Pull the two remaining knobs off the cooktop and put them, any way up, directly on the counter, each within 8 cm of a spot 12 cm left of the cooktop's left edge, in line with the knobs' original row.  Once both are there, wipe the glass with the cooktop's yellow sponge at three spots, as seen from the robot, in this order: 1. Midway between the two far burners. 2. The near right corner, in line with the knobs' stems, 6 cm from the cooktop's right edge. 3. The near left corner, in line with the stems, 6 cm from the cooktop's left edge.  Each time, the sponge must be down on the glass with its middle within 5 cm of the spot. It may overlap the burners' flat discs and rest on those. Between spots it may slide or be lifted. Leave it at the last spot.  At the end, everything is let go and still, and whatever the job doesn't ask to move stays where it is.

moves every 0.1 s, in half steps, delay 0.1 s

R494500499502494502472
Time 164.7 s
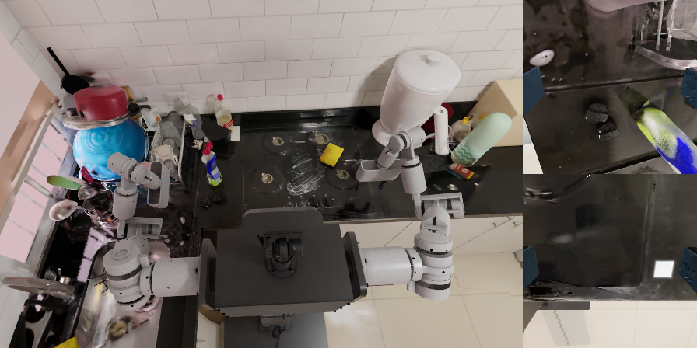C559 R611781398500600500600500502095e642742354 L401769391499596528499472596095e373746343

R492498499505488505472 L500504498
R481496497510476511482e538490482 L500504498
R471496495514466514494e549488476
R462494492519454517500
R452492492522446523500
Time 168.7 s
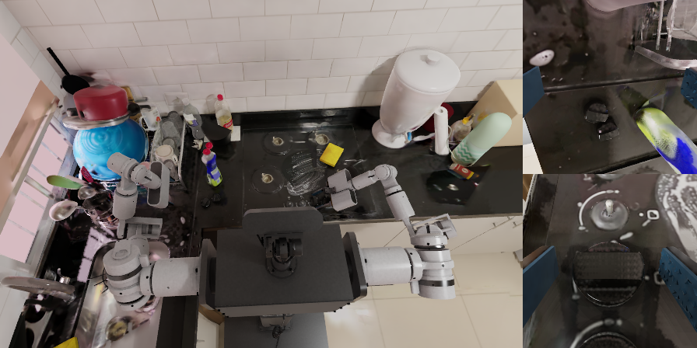C559 R553797390430571497496501600067e639759335 L401769391499596528499472596095e373746343

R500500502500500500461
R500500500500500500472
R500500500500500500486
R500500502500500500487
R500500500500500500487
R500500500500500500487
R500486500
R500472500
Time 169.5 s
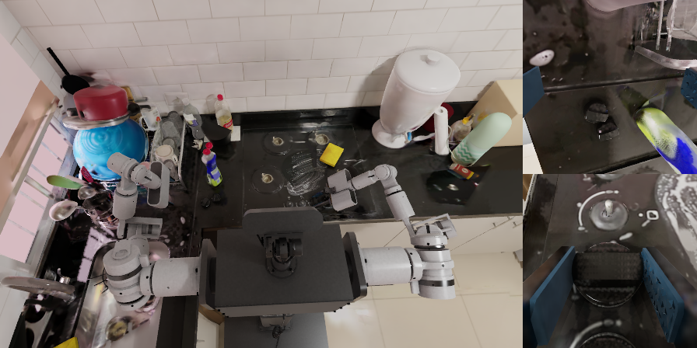C559 R553797390430571497496501600042e639759335 L401769391499596528499472596095e373746343

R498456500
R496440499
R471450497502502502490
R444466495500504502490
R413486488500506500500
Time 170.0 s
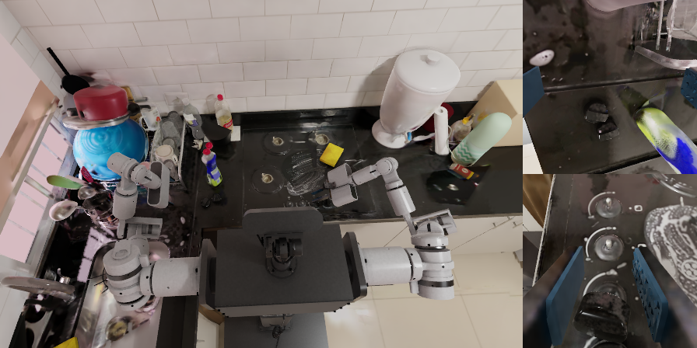C559 R548785390430571498498501600031e638757339 L401769391499596528499472596095e373746343

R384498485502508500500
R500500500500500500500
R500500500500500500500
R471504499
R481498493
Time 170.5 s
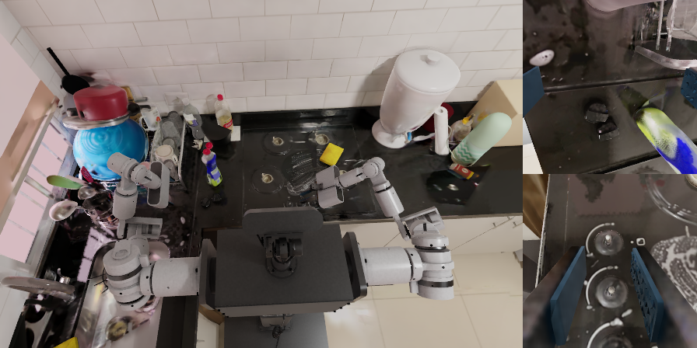C559 R535785388430571500502501600029e630759341 L401769391499596528499472596095e373746343

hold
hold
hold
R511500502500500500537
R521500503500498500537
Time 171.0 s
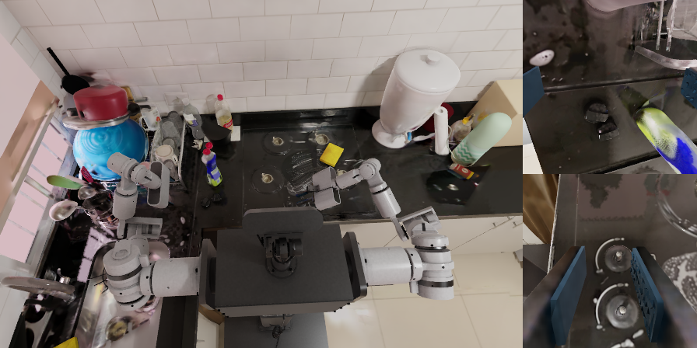C559 R533784387429571500501501600029e628760341 L401769391499596528499472596095e373746343

R546504507500496500526
R566504509500496500513
R575506512500496500500
R577506510
R554502505500498498500
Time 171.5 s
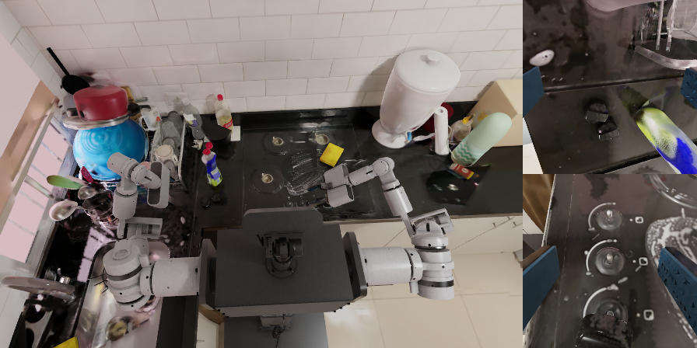C559 R548785390429571498498500600066e637757339 L401769391499596528499472596095e373746343

R533502505
R514502502
hold
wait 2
R502504500500506502500
R506508499500512502500
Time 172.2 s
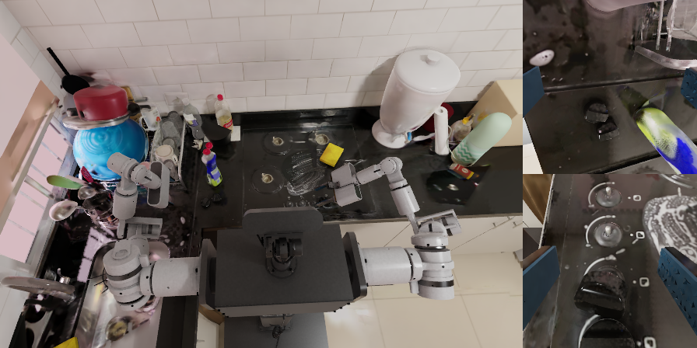C559 R555786391430571498498500600066e642756337 L401769391499596528499472596095e373746343

R510516496498524502500
R512520496499534504500
R513532496501532504500
R513540494501526504500
R507536495500514502500
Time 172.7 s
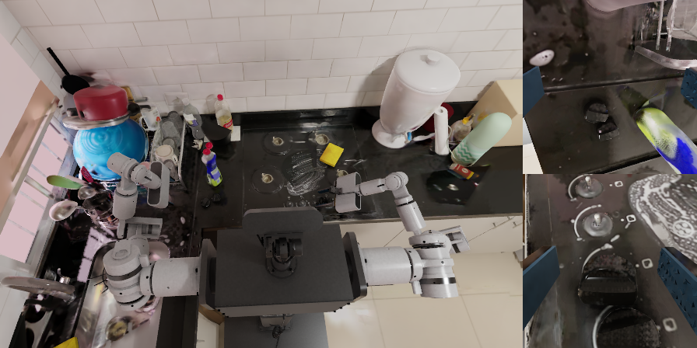C559 R556790390429569514519501598066e646761325 L401769391499596528499472596095e373746343

R502532498
R500516500
R500504498e507494503
Re509494505
hold
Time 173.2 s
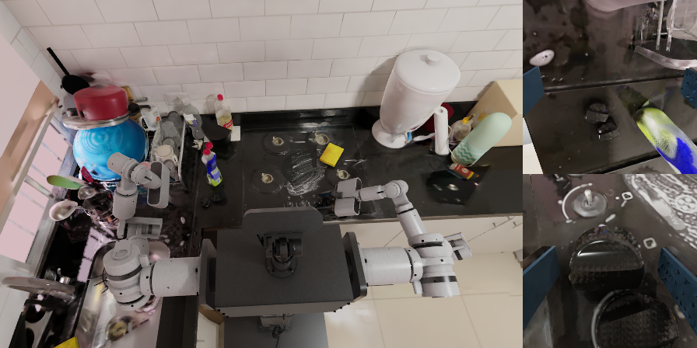C559 R558796390429568519526500596066e647763318 L401769391499596528499472596095e373746343

hold
hold
R500500500500500500462
R500500500500500500462
R500500500500500500473
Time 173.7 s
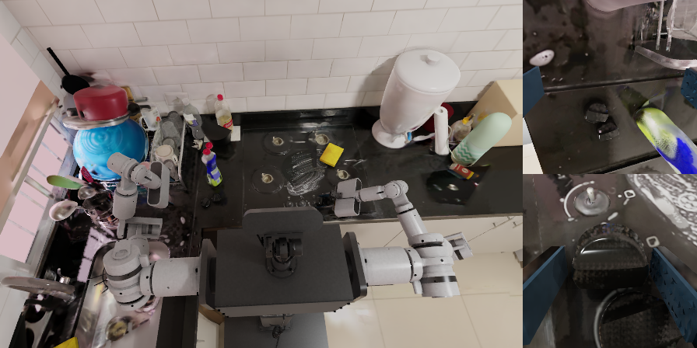C559 R558797389430569519526501597049e647762318 L401769391499596528499472596095e373746343

R500500500500500500487
R500500500500500500487
R500500502500500500487
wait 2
R498488500
R498474500
R496456501
R494442501
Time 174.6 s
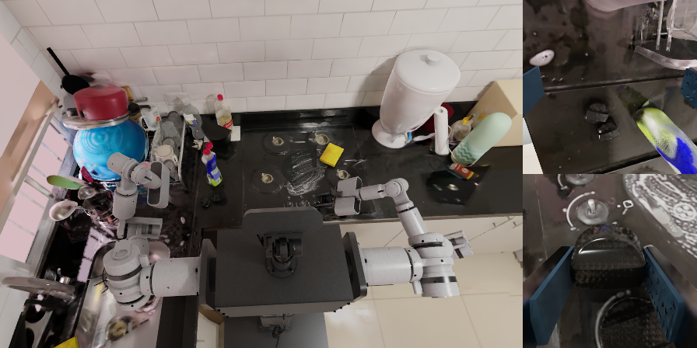C559 R557793389429568519526501596042e648761321 L401769391499596528499472596095e373746343

R471450499500498498490
R449464496499498496490
R416482492499498492490
R393498489500498490490e456476578
R381502489500496490490e408502568
